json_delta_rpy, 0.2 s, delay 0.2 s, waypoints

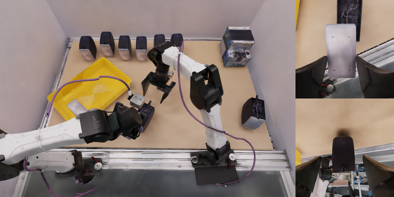R 291 -52 97, -29 18 -94, -53 -85 0, 88. L 131 61 171, 55 -29 -78, -51 -86 -3, 60. Camera -117 -5 842, 47 -2 -88, -6 -100 -1

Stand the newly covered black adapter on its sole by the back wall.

{"right": {"position": {"x": -8.0, "y": 7.3, "z": -21.8}, "rotation": {"roll": 3.2, "pitch": 6.7, "yaw": -0.1}}, "left": {"position": {"x": -2.4, "y": -10.6, "z": 4.5}, "rotation": {"roll": -1.6, "pitch": -0.3, "yaw": -1.9}, "grip": 0.46}}
